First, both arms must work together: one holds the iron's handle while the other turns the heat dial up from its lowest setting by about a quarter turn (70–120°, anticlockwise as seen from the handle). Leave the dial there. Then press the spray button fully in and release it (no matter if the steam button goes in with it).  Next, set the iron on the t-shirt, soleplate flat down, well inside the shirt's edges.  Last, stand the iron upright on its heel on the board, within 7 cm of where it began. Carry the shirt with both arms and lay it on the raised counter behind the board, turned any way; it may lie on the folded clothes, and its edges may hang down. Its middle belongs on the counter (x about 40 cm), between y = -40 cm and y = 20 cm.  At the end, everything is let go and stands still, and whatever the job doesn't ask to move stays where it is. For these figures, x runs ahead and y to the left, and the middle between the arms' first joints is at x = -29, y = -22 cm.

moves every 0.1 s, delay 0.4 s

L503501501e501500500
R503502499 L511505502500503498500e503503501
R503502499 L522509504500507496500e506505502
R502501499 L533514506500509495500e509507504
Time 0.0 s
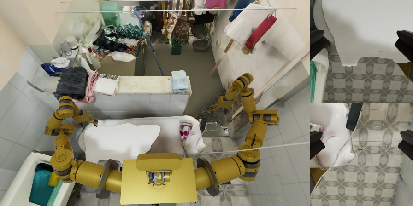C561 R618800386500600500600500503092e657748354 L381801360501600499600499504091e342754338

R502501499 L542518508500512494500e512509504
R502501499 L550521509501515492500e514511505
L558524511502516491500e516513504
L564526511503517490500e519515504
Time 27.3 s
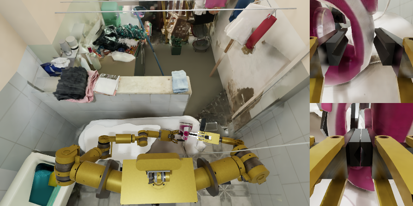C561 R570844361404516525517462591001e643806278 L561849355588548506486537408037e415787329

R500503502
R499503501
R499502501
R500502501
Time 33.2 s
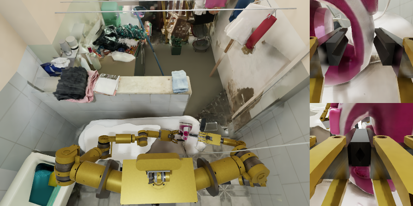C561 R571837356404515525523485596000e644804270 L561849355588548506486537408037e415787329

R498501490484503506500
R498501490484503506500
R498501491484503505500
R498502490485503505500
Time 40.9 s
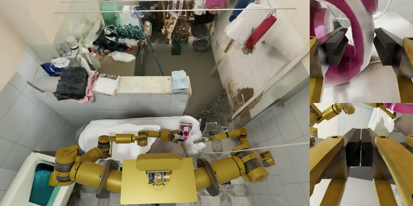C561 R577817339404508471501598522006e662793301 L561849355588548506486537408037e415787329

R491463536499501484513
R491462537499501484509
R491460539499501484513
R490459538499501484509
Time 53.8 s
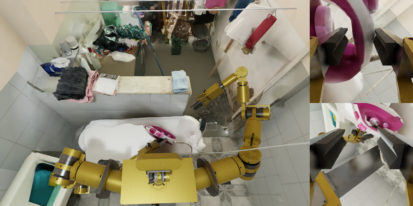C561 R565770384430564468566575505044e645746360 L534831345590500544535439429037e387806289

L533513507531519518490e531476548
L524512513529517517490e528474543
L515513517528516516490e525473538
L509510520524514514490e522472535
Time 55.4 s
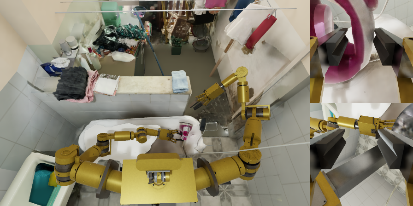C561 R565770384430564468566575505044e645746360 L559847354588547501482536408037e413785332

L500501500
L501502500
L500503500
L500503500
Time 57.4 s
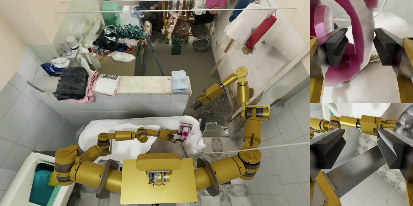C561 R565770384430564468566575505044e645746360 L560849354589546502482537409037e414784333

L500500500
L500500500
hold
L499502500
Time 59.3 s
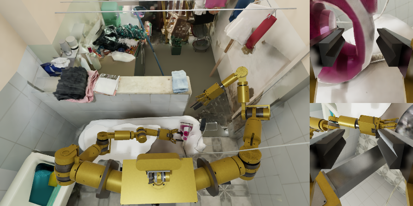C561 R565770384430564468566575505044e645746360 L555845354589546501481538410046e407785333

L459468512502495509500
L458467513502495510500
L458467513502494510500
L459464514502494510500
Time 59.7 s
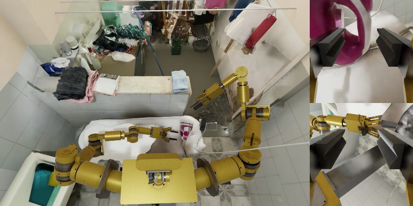C561 R565770384430564468566575505044e645746360 L541837356585552505482537409046e395787333

L460464514502495510500
L460464515503495509500
L460463516503495510500
L460464515503495510500
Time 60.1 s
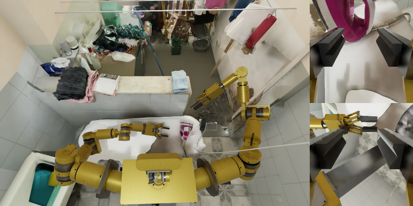C561 R565770384430564468566575505044e645746360 L522824360574566512484535407046e388783337

L461462516504495510500e505469521
L461463515503495510500e508468519
L482476507502498504500
L498490504
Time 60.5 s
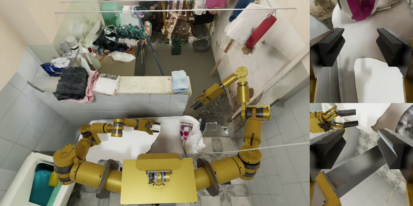C561 R565770384430564468566575505044e645746360 L501809366559578520487534407046e387770347

hold
hold
hold
L497504501498498500500e498501500
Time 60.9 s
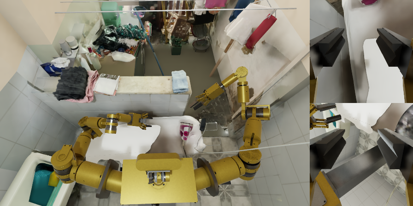C561 R565770384430564468566575505044e645746360 L494800369554581524488536407046e387763352

L486515506494493501500e488503498
L470529513490487502500e474506494
L454542517486480502500e461509490
L437554519482474503500e449510484
L422563517480470505500e442508478
L407567514479465506500e436504472
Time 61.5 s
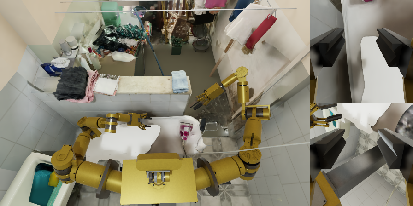C561 R565770384430564468566575505044e645746360 L488806371552583522497528404046e381764350

L395568507479462506500e432499466
L383566500479459507500e432492460
L375561491480458509500e436484457
L372552484483458510500e441477455
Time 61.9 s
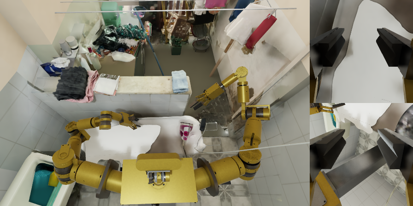C561 R565770384430564468566575505044e645746360 L453834376538591516547496412046e356766339

L372541478486459510500e447471454
L376531474489461511500e455467456
L385520472491464511500e464465461
L399511472493470510500e472465467
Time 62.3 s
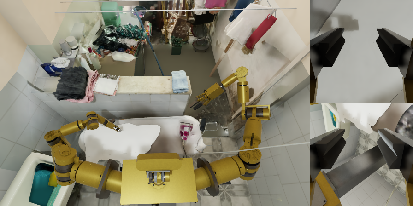C561 R565770384430564468566575505044e645746360 L410855372523597509586484452046e335761324

L415504476496476509500e480469473
L436499481498482507500e486476479
L462499487498489505500e493486488
L485500495499496502500e498494497
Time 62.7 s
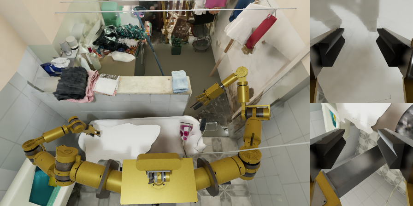C561 R565770384430564468566575505044e645746360 L364865360507600502600493505046e319749308

L498500500
hold
hold
hold
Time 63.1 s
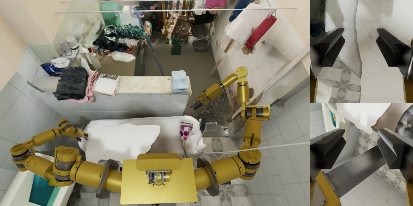C561 R565770384430564468566575505044e645746360 L347865354500600500597500523046e315741301

hold
R495505500499501498500e497502501
R482520502494504495500e487506503
R465539502489506491500e473511506
R449558497485508486500e459515508
R438574488483509481500e447518507
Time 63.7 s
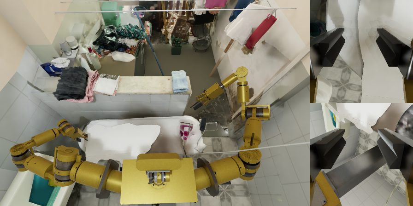C561 R563772384431565468568573502044e641748361 L346865354500600500597500524046e315741301

R433587479485509477500e437519504
R434594469489509473500e430519498
R439595461494508471500e426516492
R445590458500506472500e424512486
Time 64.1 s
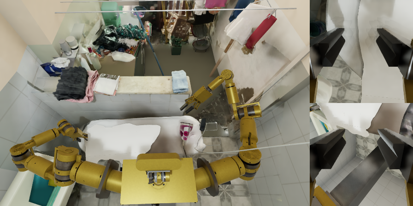C561 R542800383443574463582551476044e624753362 L346865354500600500597500524046e315741301

R453580461507504474500e426508480
R458567468513502478500e431504475
R461552476516501483500e437501473
R464536484517500488500e446498472
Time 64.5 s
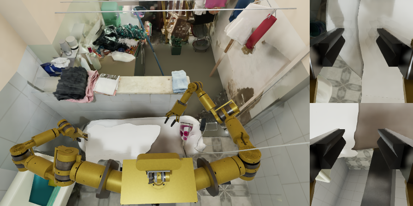C561 R522837371470589466590515460044e600759359 L346865354500600500597500524046e315741301

R468522491516498492500e457497475
R473511494512498496500e469497480
R481504495507498499500e482498488
R492501496e494499496
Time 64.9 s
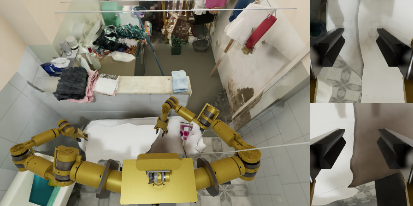C561 R507861363494599489590500456044e576760349 L346865354500600500597500524046e315741301

R498500499
hold
hold
hold
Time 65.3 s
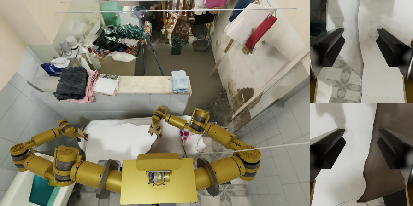C561 R500864362498600501591503458044e566759342 L346865354500600500597500524046e315741301

hold
R501501501 L501501503
R502503502 L502503505
R503504503 L503504505
R503504503 L502504504500501500500
R502505503 L502504504
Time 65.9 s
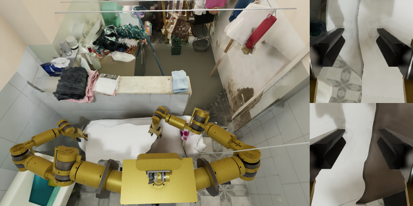C561 R500865362498600501591503458044e566759342 L346866354500600500597500524046e315742302

R502504502500501500500 L503503504
R502503501 L502503504
R501503501 L501503502
R501504501 L501504501
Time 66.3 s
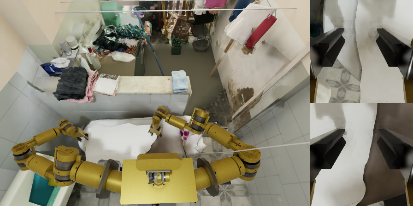C561 R500866363498600501591503458044e566760342 L347867356500600500597500523046e316743303

R501505500 L501504501500501500500
R500504500 L501504501
R500504500 L501504501
R500504500 L501504500
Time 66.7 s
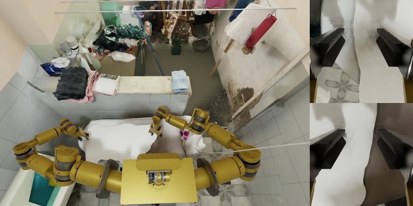C561 R501868364498600501590503457044e566760342 L348868357500600500597500523046e317745304

R500504500 L501504501
R500504500 L501504501
R500504500 L501504500
R500503499e498505496 L500504500
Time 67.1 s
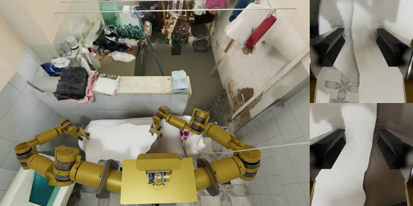C561 R501869364498600501590503457044e566760342 L348870358500600501598500522046e317745305

R500502499e499505496 L500503500
R499502498
hold
hold
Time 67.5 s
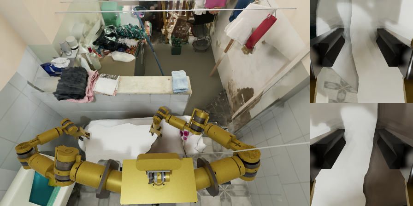C561 R501871365498600502590503457044e566761341 L348871358500600501598500522046e317746305

hold
hold
R500500499500500500492 L501499499500500500489
R500499500501500500492 L500498499500500500489
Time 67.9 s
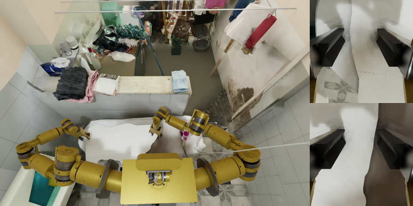C561 R501871365498600502590503457044e566762340 L348871358500600501598500522047e317746305

R500498500501500500484 L500498500500500500483
R501499500500500500489 L500499500500500500490
R501499500500500500485 L499499500500500500484
R501499500500500499490 L498499499500500501488
R500499500500500499485 L499500499500500501483
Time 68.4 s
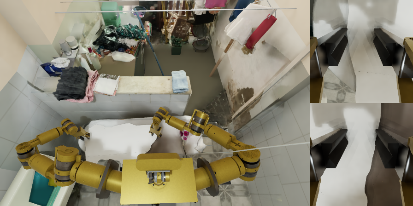C561 R500870364497600503590504458031e566762340 L349871359501600501598499522032e317746305

R500499500500500500490 L498500499500500500488
R500499500500500500484 L499500499500500500482
R501500500500501500488 L499500499499500500486
R500500500500501500491 L500500499499500500492
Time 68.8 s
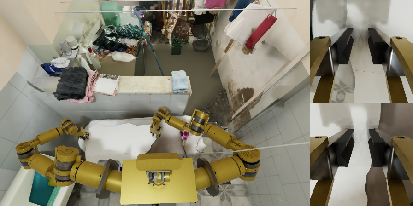C561 R500870364498600502590503457016e565761340 L349870359500600501598499522018e317746305

R500500501500500500492 L500500501500501500492
R499499500500500500492 L500501500500501500492
hold
R500500500 L500500500
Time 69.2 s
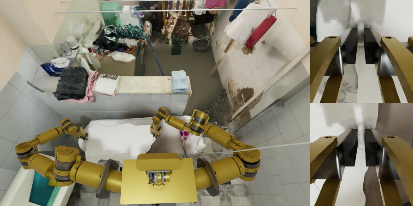C561 R501870364498600501591502458009e565761340 L348870358500600501598500522009e317746305

hold
hold
hold
hold
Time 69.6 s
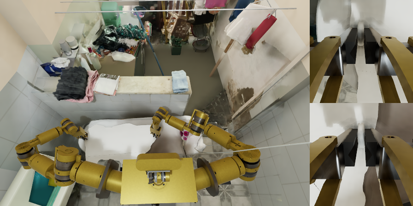C561 R501870364498600501591502458009e565761340 L348870358500600501598500522009e317746305

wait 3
R499493500 L500494500
R499488500 L500488500
R500479501 L504479501
R501470503 L508471502
R507463506 L521463506
R514458507 L532458509
R519458509 L537457511
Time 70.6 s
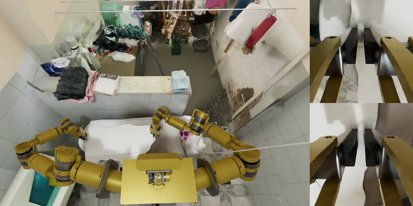C561 R501864363499600501591502458009e567760343 L349864357499600499598501522009e317745305

R521458511 L539456512
R522456510 L538455513
R525455510500501500492 L537454513
R528454510 L537453513
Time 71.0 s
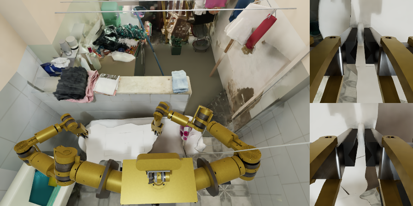C561 R505849364498600501591502458009e573757348 L358850358499600498597502523009e318745309

R529453509 L536452513502502499492
R530453508 L536451512502502499492e527501536
R531453508 L535451510502502499492e530497537
R531453507 L537452508502502499492
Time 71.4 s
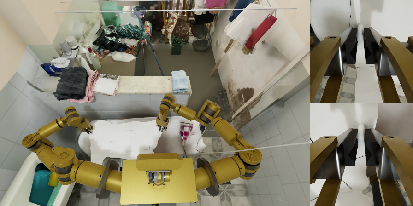C561 R518827367499600500590501457009e582750357 L374828362499600498597501523009e326746322

R531453506 L535452507502502499492
R531452506503501500492 L534451506503502499492
R530452505504501500492 L533450505504501499492
R527451505507500500492 L531448505507502499492
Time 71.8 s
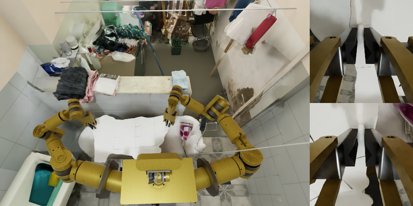C561 R531808369499600500591501458009e591741362 L388809365499600499597501522009e337743336

R525449505509501500492 L527447505510502500492
R521448508512500500492e517455503 L523447509512502500492
R518447513514500500492e518448501 L521446513514502500492
R515451528514501499492 L515451525514501500492
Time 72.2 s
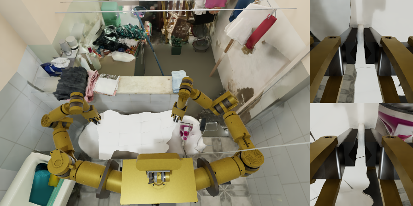C561 R543787370499600506590504457009e598729365 L400788366500600505597499523009e348731348

R509457538513500500492 L510456537513502500492e508468500
R505464543512501500492 L505464542511501499492e502475497
R503468547511501500492e513467493 L500467546511500500492
R502469547510501500492e512469493 L499470547510499500492
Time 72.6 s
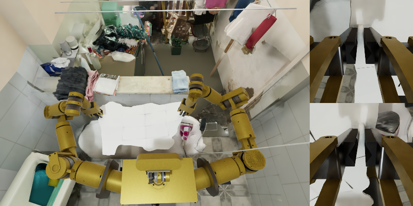C561 R548767378498597524591512460009e603713366 L407767374499597524598496520009e356718352

R505467548511502500492 L501470546509500500492
R502469546510501501492 L500470546509500500492
R502470546510501500492 L500470546510500500492e503486498
R502470546510502500492 L500471546510500500492e504487498
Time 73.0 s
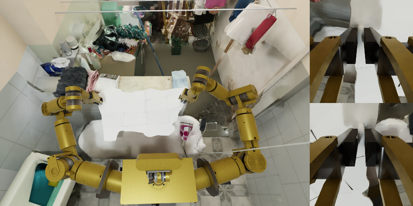C561 R548753398498592539591518462009e606702364 L407753395499592539598493519009e358710352

R501470546509501500492 L499470546510500500492
R501470546509501500492 L500470546509500500492
R501470545510501501492 L500470546509499500492
R501470545510501501492 L500471546510499500492
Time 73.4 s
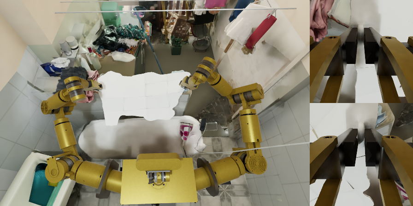C561 R548740419497585553590524465009e607695361 L406740415499585553598490518009e361705352

R502470545510501500492 L500471546510500501492
R500485530505501500492 L500486531505500501492
R499500515 L501500516
R500505511 L500505513
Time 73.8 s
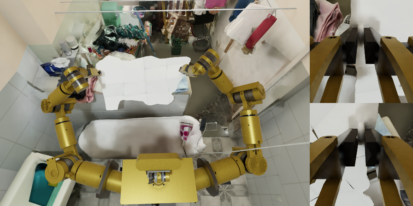C561 R548728438497577563590530468009e605691359 L406729433499577563598488517009e364702352

R500505512 L500505512
R500505512 L500505512
R500505512 L500505513
R500506512 L500505513
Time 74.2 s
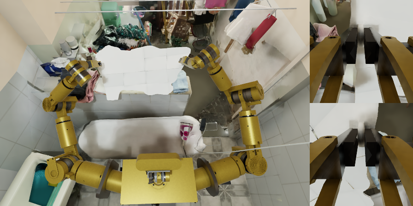C561 R548724448497574567590531469009e601689358 L405725443498574567598488516009e367700353

R500504508 L500504509
R500507506 L500508507
R500511506 L500511507499501500492
R501513506498500500492 L500513507
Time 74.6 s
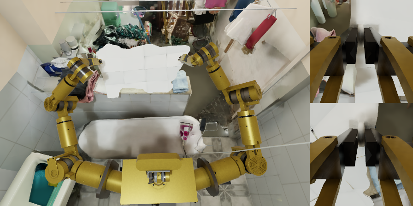C561 R547726454497574567590531469009e599690358 L405727449498574567598488516009e368701353

R501513507 L500513507498500500492
R499512506 L500514507
R499513507499501500492 L500513507
R500513507 L500513506499500501492
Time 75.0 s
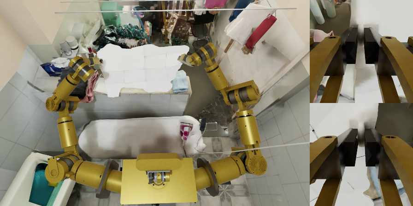C561 R547730456497575566590531470009e598691358 L405730452499575567598488516009e369703354

R500509503498500500492 L500510504
R500510502 L501509503498500500492
R499512502499501501492 L500512503
R500514503 L500512503
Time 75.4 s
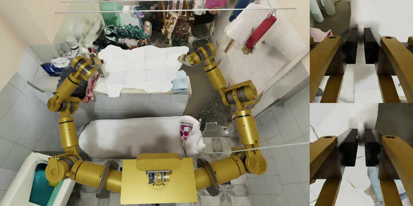C561 R547735460497576565590530468009e596693359 L405736455498576565598488517009e370705355

R500514503499500501492 L500513502499500501492
R501515502 L500513502
R501515502499501501492 L500513503498500500492
R501515503 L499513503
